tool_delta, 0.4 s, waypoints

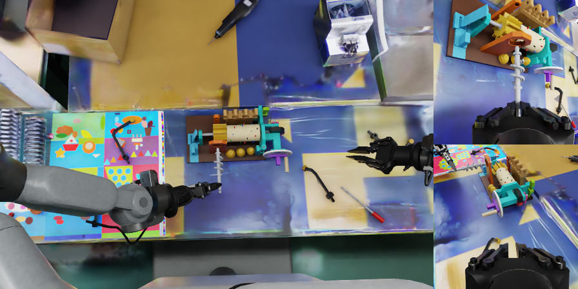R 361 985 241, -64 74 21, 32 1 95, 15. L 4 1030 165, 68 67 30, 70 -72 3, 9. Camera 1135, 0 96 26, 100 0 0

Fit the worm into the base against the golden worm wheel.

R500500500500500500501 L522500506501501501491
